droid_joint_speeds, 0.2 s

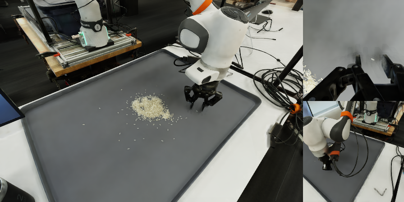R joints 9 59 -7 -69 7 127 57, 748 62 11, -2 0 -100, 81 58 -2, 39. Camera 924 -352 454, -52 47 -72, 65 76 3

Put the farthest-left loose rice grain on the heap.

[0.00, 0.05, 0.00, 0.04, 0.00, 0.01, 0.01, 0.72]
